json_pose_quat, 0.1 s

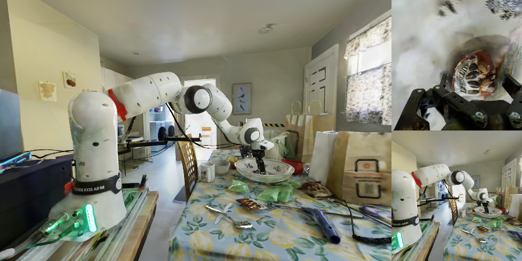R 719 399 29, 20 10 -97, 26 95 15, 88. Camera 273 -485 373, 6 99 -8, 100 -6 -3
{"arm": {"position": [0.719, 0.399, 0.029], "rotation": [0.092, 0.138, 0.984, 0.064], "gripper": 0.088}}

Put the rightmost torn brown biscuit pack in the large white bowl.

{"arm": {"position": [0.710, 0.395, 0.070], "rotation": [0.093, 0.137, 0.984, 0.064]}}
